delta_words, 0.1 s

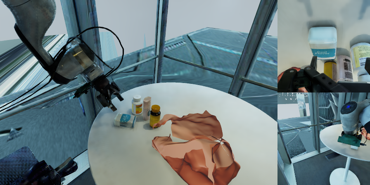R -93 465 634, 59 78 -19, 27 3 96, 84. Camera 544, 0 53 85, 100 0 0

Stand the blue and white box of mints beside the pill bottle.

R left 7 up 2 near 21 tipaway 1 ccw 2 open 1
